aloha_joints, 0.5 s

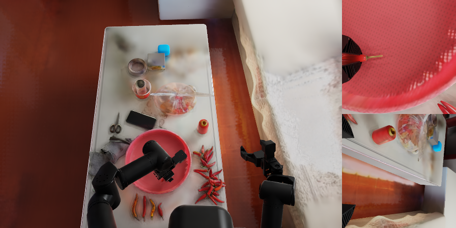R joints 7 -8 -16 -116 10 46 40, 480 -328 213, 79 23 -57, 27 -96 -1, 94. L joints -53 21 -82 -76 71 75 18, 365 91 39, 0 0 -100, -80 -60 0, 8. Camera 68 58 1440, 43 -1 -90, -3 -100 -1
[-0.932, 0.364, -1.425, -1.326, 1.244, 1.310, 0.306, 0.08, 0.129, -0.137, -0.286, -2.032, 0.181, 0.809, 0.704, 1.00]

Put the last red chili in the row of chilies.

[-1.013, 0.426, -1.390, -1.441, 1.518, 1.392, 0.517, 0.03, 0.129, -0.137, -0.286, -2.032, 0.181, 0.809, 0.704, 1.00]
